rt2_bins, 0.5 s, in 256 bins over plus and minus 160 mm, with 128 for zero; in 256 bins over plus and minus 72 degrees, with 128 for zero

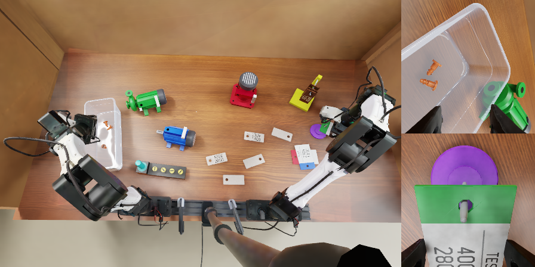R 331 -522 72, 1 0 -100, 88 -47 1, 63. L 302 469 143, 69 7 -73, 70 -32 63, 37. Camera -37 23 930, 36 2 -93, 4 -100 -1

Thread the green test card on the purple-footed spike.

0 127 128 117 128 128 128 97 128 128 128 128 128 128 152
